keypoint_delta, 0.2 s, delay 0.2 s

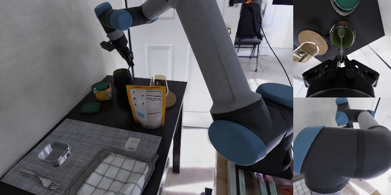R -107 393 959, 30 94 16, -57 4 82, 13. Camera 536, -3 54 84, 100 6 0

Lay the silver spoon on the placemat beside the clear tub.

R504476503493500510507499488
